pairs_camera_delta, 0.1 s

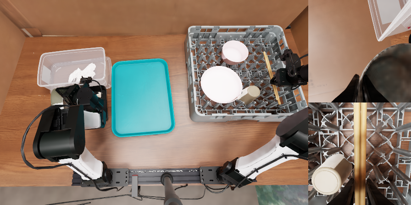R 516 -89 702, -2 9 100, 100 -1 3, 13. L -400 -50 692, -94 -32 14, -6 55 83, 7. Camera 792, -1 -33 -95

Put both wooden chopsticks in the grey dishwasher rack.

R: position x=+10 y=-3 z=-4 rotation rx=+0.6 ry=+0.8 rz=-0.2 grip=-13 | L: position x=+4 y=+14 z=+6 rotation rx=-2.1 ry=-0.2 rz=-1.5 grip=-7
